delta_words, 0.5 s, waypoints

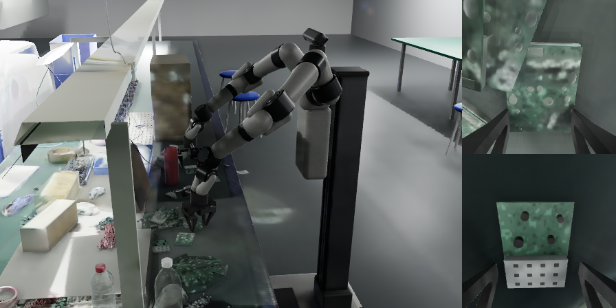R -183 813 2076, -2 100 -2, -96 -2 -28, 74. L -111 813 1512, -5 100 7, 75 -1 66, 54. Camera 828, 0 34 94, 100 0 0

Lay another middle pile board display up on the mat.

R right 0 tipaway 0 open 1 L right 31 up 47 away 32 tipaway 0 close 7
